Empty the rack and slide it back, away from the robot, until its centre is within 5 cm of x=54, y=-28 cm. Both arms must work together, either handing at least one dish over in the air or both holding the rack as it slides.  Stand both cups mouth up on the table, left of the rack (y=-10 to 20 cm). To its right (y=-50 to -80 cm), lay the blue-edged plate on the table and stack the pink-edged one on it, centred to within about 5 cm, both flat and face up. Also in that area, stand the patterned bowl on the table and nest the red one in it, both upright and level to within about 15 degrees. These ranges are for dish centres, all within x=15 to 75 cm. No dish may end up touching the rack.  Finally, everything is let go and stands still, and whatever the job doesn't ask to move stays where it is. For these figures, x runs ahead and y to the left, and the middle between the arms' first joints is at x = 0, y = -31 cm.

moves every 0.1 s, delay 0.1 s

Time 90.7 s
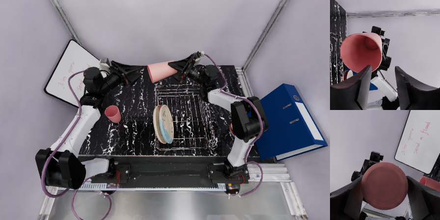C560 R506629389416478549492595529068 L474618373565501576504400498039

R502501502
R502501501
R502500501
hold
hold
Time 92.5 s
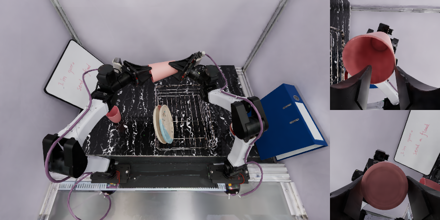C560 R507629389416478550492595530068 L485625377569507572505400505039

L507481506507499500500
L508481507507499500500
L508481507507499500500
L507481506507499500500
L506480506507499499500
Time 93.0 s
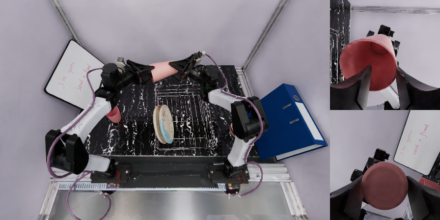C560 R507629390417478550493595530068 L488625380568508573506400505040

L505480506507499499500
L503479505507499499500
L502479504507499499500
L501479502507499499500
L501479501507500499500
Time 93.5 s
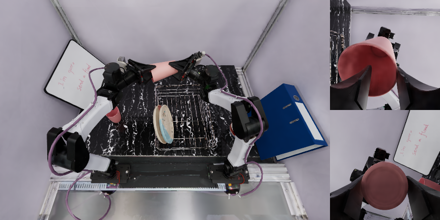C560 R507629390416478550493595530068 L489626381567508574506400505040

L501479501507500499460
L501479501507500499460
L501483501506500500473
R500496500503501501500 L500497500
R500497500503501500500 L500497500
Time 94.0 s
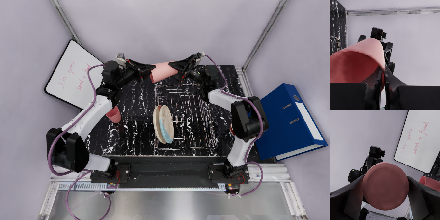C560 R507630390416479550492596526067 L489621381567503574506400499004

R500497500503501500500 L500498500
R501498501 L500498500
R501498500
hold
hold
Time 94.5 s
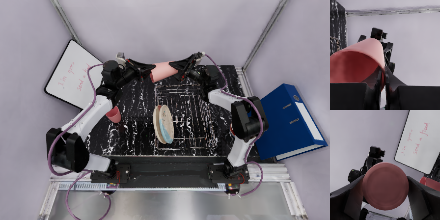C560 R507629390416478550492596527067 L489620381567503574507400498004

hold
hold
R500499500501500500520
R500499500501500500520
R500500500500500500516
R500503501497500500500 L501497499
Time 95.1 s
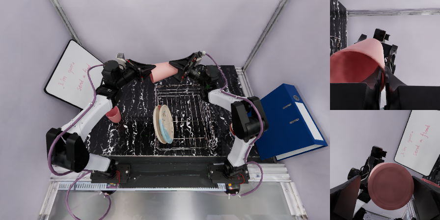C560 R507628389417476550492594532085 L489621381567504574506400501004

R499504501496499500500 L501497499
R499504502496499500500 L501496499
R499504502496499500500 L501496499
R503505499496499500500 L497497498
R506506497496499500500 L493497496
R511509489496500498500 L483500495501501502496
R515512482496501496500 L475503493501501504496
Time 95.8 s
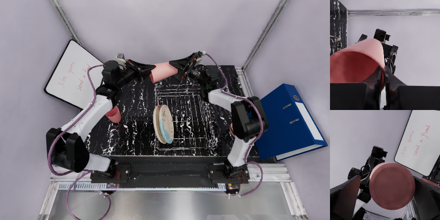C560 R507629389417477550492595531086 L489621381567505574506400501004

R512510472496503491494 L469510494499501510496
R505505466497504487494 L467518494498501515496
R496506461498506482488 L471526495496502521496
R490513462496508479488 L474529497495503524496
R484525462494508476488 L474529499495503526496
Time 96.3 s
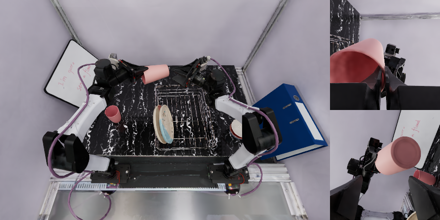C560 R511630378417487555504596528076 L479625383564515576518402504004

R484535465491509474488 L473535501493503527496
R488542469490511472488 L471544503491503527496
R491544469490512470488 L469550503489502528496
R494543467490512470488 L467550502488502528496
R497540466491512469488 L466547502489501529496
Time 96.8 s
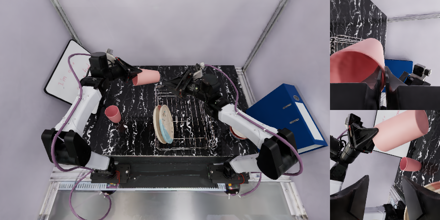C560 R503634362421511560530593522055 L470633385558536574545411508004

R500534466492512469488 L464544502489502529496
R502527467493512470488 L462545501489502530496
R505522466494512470488 L461545500489502529496
R508523465495512470488 L460545499488502529496
R510524464495512470490 L460543498488502529496
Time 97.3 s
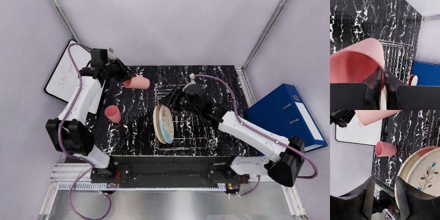C560 R498643346435541564560579512034 L460645389543558569571431514004

R512525464496512469493 L459541499488502529496
R512524468496513472500 L457539498487503529496
R512525473497513473500 L456539497486503530496
R513525483498512478500 L455538498486503530496
R514520491499510483500 L455538497485503530496
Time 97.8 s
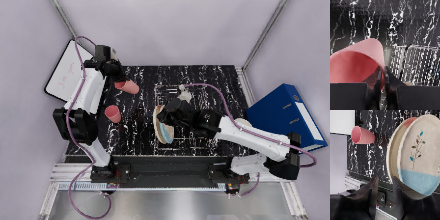C560 R497648330453559566581558506026 L449656393523575561589458518004

R514513499500508489500 L456537496485503529496
R511506502500507493500 L456535496485503529496
R507503503500505496500 L460540490484503526496
R504502502500504497500 L463543486483503524496
R503503502501503497500 L470545483486502519496
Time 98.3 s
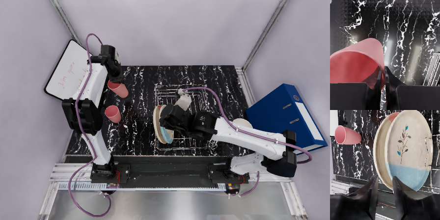C560 R500651328463564568587549501026 L438667396501586551598488518004

R502503502501502497500 L476547482488502514496
R501502501501502497500 L483543484491501509496
L487537490494501506496
L491525496498501504496
L492520497499500504496
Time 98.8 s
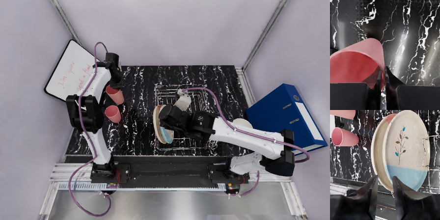C560 R500652328466564569588547499026 L433680394491589545598501517004

L492517494497500503496
L492513492497500503496
L491512491496500503496
L492512489495500503496
L492513487494500503523
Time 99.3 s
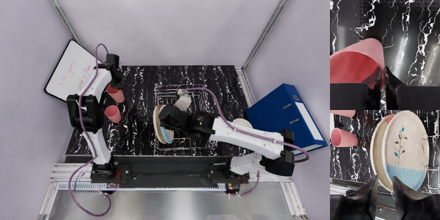C560 R500652328467564569588547499026 L433681396491587548598501517004

L492513486494500503523
L492513486494500503520
L494512487494500503500
L495507490496500502500
L496503493497500501500
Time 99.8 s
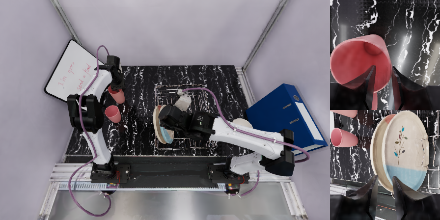C560 R500652328467564569588547499026 L432683395489588546598503517026

L497502494
L498495495
L499489496
L499478496
L499468499
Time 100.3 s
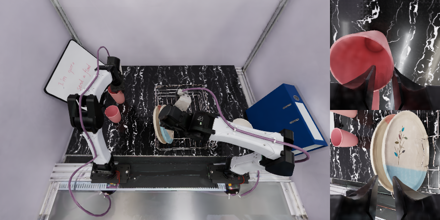C560 R500652328467564569588547499026 L432685392489590542599505516026

L500461502
L500466503503500499500
L500471501
L500475499
L500476500
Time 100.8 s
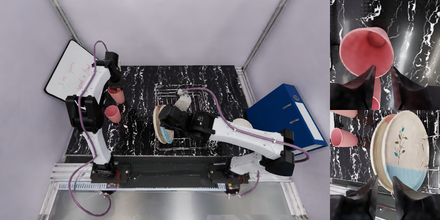C560 R500652328467564569588547499026 L431677391488590541599505516026

L500477502503499499500
L500478502503499499500
L501478503503499499500
L501480503504499499500
L501482503503499499500
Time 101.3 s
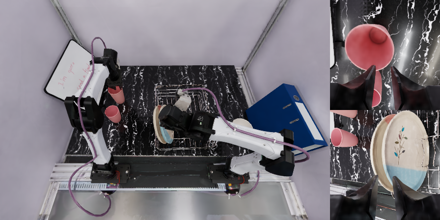C560 R500652328467564569588547499026 L431672391488590541599505516026

L500484503503499499500
L501484504503499499500
L501485505504499499500
L501488505503499499500
L501489505503499499500
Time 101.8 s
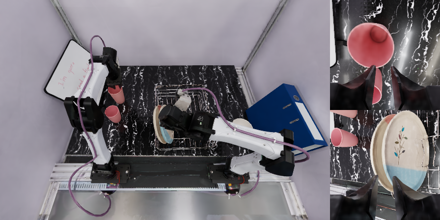C560 R500652328467564569588547499026 L431671390488591541599505516026

L501489505504499499500
L501489506504499499500
L501491505503499499500
L501492505503500499500
L501495502
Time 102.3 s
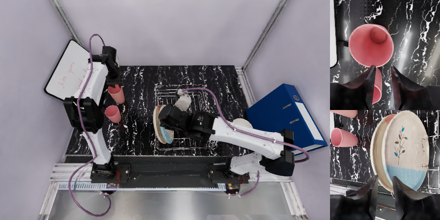C560 R500652328467564569588547499026 L431669391488590543599505516026

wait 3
R500504503
R501507506
R499512511499499500500
R497518514
R496522517499497498500
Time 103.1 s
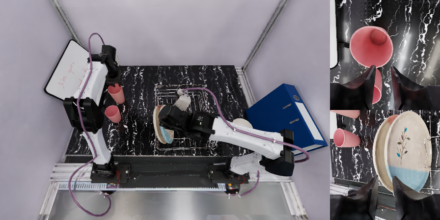C560 R499652329466563569587548499026 L431668392489589544599505516026

R493524518499497498500
R491526516499496497500
R490525515499497497500
R492521513499497498500
R493518511
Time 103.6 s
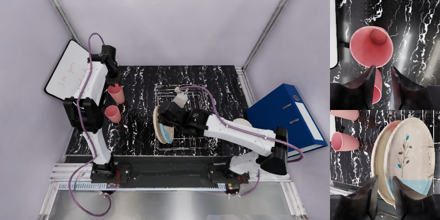C560 R497657335465564569587549500026 L431668392488589544599505516026

R496514508
R498512505
R500512504
R501511503
R501511503
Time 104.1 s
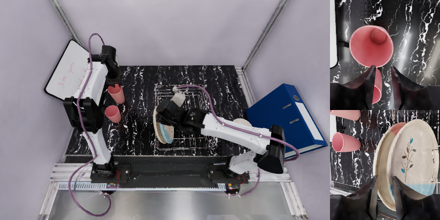C560 R495658336463563568587549501026 L431668391488590543599505516026

R502511503
R502511503499499498474
R502509502500499498474
R500506500500499499484
R499504499499500500492
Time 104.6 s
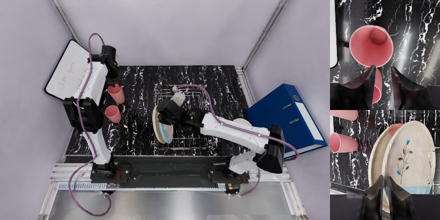C560 R495659338464564568588548502008 L431668391489589543599505516026

R500504499499500500492
R500504499499500500492
R500504499
R500504499
R499500499
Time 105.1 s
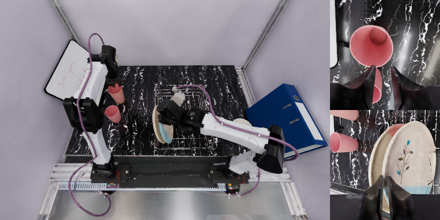C560 R495659338464564568588548502008 L431668391489589543599505516026

R499496498
R497485498
R494474498
R492460498
R490448498
R489434499502501505493
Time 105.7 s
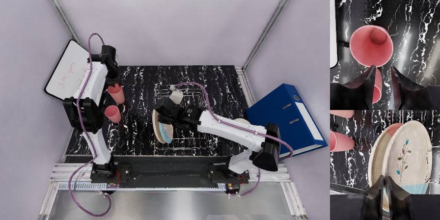C560 R495659338468568566591542501007 L431668391489589543599505516026

R488423499504501508494
R493415502506500509494
R499416503507500507494
R513428510508496502494
R526438516510493497494
